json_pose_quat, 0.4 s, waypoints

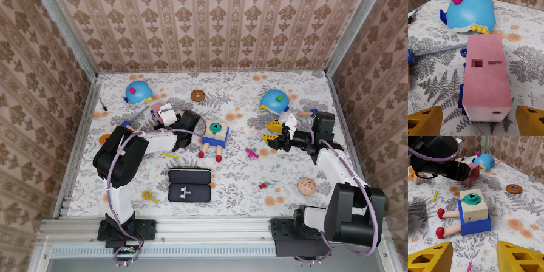R 296 -195 185, 43 86 -27, 90 -44 1, 36. L 413 189 76, 73 48 -49, 54 -84 -2, 61. Camera -154 6 958, 49 2 -87, 0 -100 -3
{"right": {"position": [0.296, -0.195, 0.185], "rotation": [0.315, -0.677, -0.423, -0.514], "gripper": 0.036}, "left": {"position": [0.413, 0.189, 0.076], "rotation": [0.153, -0.828, -0.239, -0.483], "gripper": 0.061}}

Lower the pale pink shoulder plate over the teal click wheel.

{"right": {"rotation": [0.315, -0.676, -0.423, -0.514]}, "left": {"position": [0.429, 0.192, 0.069], "rotation": [0.135, -0.832, -0.236, -0.484]}}
